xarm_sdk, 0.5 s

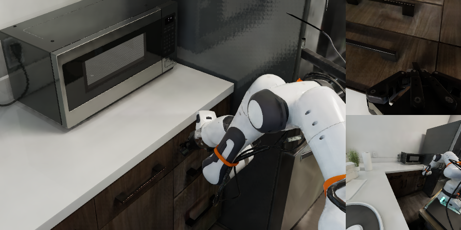R 655 -452 -106, 65 -34 -68, 18 94 -29, 0. Camera 65 723 909, 39 -73 -56, -88 -47 0
arm.set_servo_cartesian([654.9, -452.3, -105.8, -156.8, 42.4, -174.8])
arm.set_gripper_position(0)

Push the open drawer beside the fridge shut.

arm.set_servo_cartesian([630.3, -442.5, -77.6, -156.8, 40.8, -174.8])
arm.set_gripper_position(392)
